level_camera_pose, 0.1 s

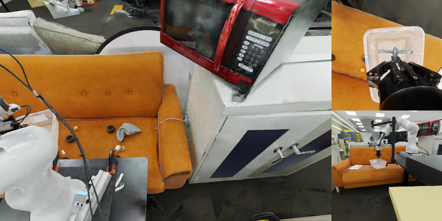R -862 825 451, 7 98 -20, -95 0 -30, 16. Camera 1088, 0 78 63, 100 0 0
R285706363507598480405500470016

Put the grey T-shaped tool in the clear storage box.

R284715362507598480405500470000
